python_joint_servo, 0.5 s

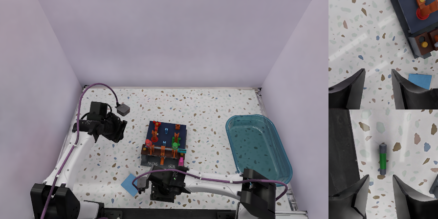R joints 71 97 63 -37 -6 -18, 99 18 60, -1 35 -94, 100 0 -1, 38. L joints -7 82 71 -47 14 22, 330 236 178, 48 -31 -82, -54 -84 0, 44. Camera -94 14 996, 56 1 -83, 1 -100 -1
right.servo_j([1.240, 1.689, 1.102, -0.648, -0.113, -0.313])
right.gripper.move(0.038)
left.servo_j([-0.119, 1.424, 1.232, -0.816, 0.251, 0.381])
left.gripper.move(0.044)

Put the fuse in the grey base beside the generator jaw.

right.servo_j([1.253, 1.692, 1.076, -0.624, -0.084, -0.306])
right.gripper.move(0.039)
left.gripper.move(0.045)
